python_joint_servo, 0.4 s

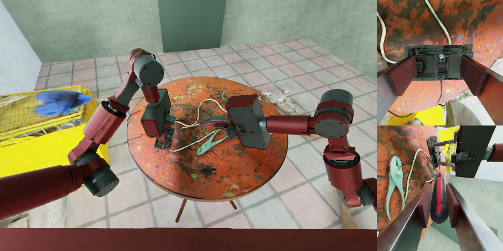R joints 145 -71 -115 -114 60 86 -90, 482 -88 170, 50 71 -50, 22 45 86, 19. L joints -133 -111 131 -89 -27 127 37, 515 88 70, -5 -13 -99, -99 14 3, 60. Torso joints 414. Base. Head 0 49. Camera 94 0 590, 67 0 -75, 0 -100 0
right.servo_j([2.530, -1.238, -2.009, -1.998, 1.051, 1.499, -1.576])
right.gripper.move(0.019)
left.servo_j([-2.313, -1.931, 2.282, -1.546, -0.478, 2.208, 0.645])
left.gripper.move(0.060)
torso.move(0.414)
base.move(0.000, 0.000, 0.000)
head.move(0.000, 0.849)

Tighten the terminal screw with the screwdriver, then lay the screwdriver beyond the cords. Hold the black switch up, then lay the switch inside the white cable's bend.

right.servo_j([2.521, -1.240, -2.024, -1.992, 1.042, 1.464, -1.619])
right.gripper.move(0.000)
left.servo_j([-2.323, -1.931, 2.275, -1.542, -0.487, 2.203, 0.656])
left.gripper.move(0.019)
base.move(0.000, 0.000, 0.001)
head.move(0.000, 0.848)
